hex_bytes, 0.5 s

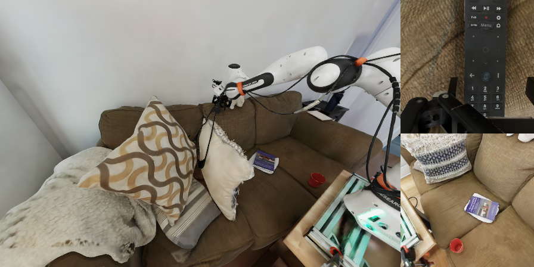R 177 402 954, -7 92 38, 97 15 -19, 77. Camera 796, 3 57 82, 100 -5 0

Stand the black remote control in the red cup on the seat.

8028048227F88018036B2
